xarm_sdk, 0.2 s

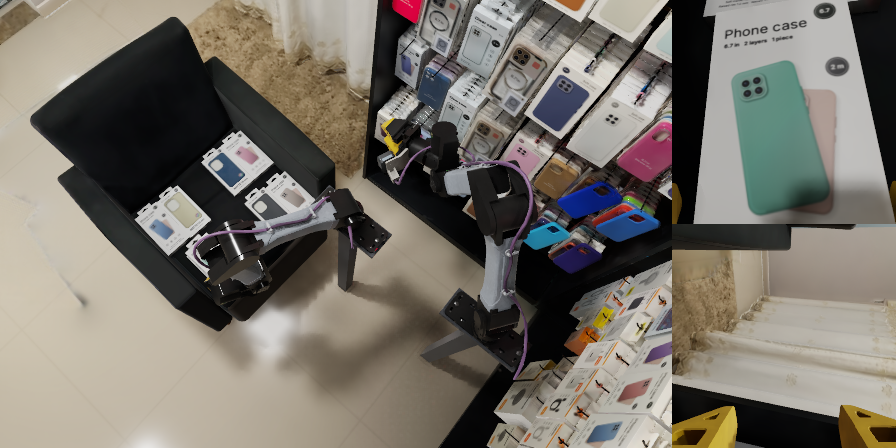R 227 277 375, -1 96 -28, -1 28 96, 45. L -289 450 70, -6 74 -67, 99 -5 -14, 92. Camera -346 -40 1473, 26 22 -94, 65 -76 0
right.set_servo_cartesian([226.7, 277.3, 374.7, 106.5, 0.4, -179.4])
right.set_gripper_position(408)
left.set_servo_cartesian([-289.3, 449.7, 69.6, -168.1, -47.1, 78.3])
left.set_gripper_position(838)

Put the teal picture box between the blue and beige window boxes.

right.set_servo_cartesian([226.5, 277.3, 374.6, 106.6, 0.5, -179.3])
right.set_gripper_position(416)
left.set_servo_cartesian([-291.8, 449.6, 66.7, -172.4, -47.4, 83.4])
left.set_gripper_position(850)
